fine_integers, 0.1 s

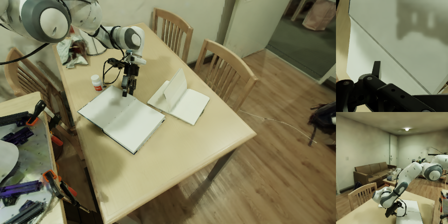R 484 201 54, -51 -53 -67, 44 51 -74, 87. Camera 348 -430 722, 32 52 -79, 86 -51 1
48390,20121,5377,-9336,-24433,10680,8740

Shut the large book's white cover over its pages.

48262,19825,7397,-7363,-24594,11618,8691
